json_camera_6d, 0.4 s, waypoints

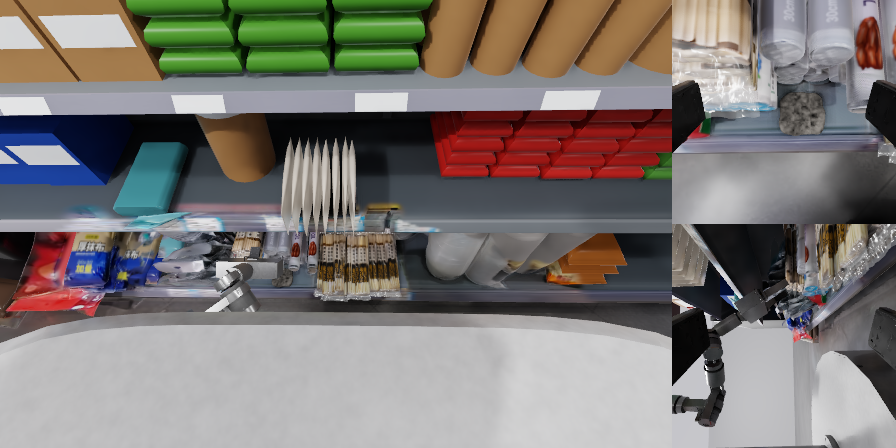R 244 307 885, -86 -42 30, 4 53 85, 94. L -232 119 1020, 3 -2 100, 100 1 -3, 94. Base. Camera 1122, -3 -52 -86
{"right": {"position": [0.244, 0.307, 0.885], "rotation": [0.511, -0.739, 0.440, 0.038, 0.531, 0.847], "gripper": 0.094}, "left": {"position": [-0.232, 0.119, 1.020], "rotation": [0.012, -1.000, -0.021, 1.000, 0.012, -0.029], "gripper": 0.094}, "base": [0.000, 0.000, 0.000]}

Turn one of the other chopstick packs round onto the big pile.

{"right": {"position": [0.244, 0.308, 0.885], "rotation": [0.512, -0.739, 0.438, 0.039, 0.529, 0.848], "gripper": 0.094}, "left": {"position": [-0.308, 0.069, 1.024], "rotation": [0.000, -0.998, -0.058, 0.999, 0.003, -0.039], "gripper": 0.094}, "base": [0.000, 0.000, 0.000]}
